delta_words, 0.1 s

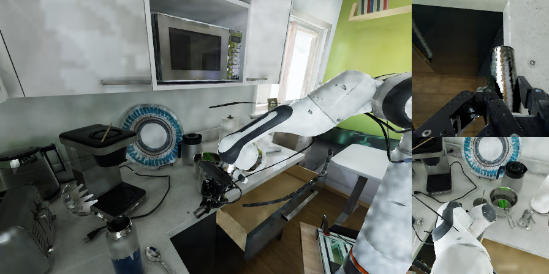R 2 514 530, -48 83 -27, -60 -10 79, 32. Camera 565, 0 36 93, 100 -1 0

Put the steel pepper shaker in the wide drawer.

R right 51 down 5 away 7 tipaway 1 ccw 5 tipright 1 close 32
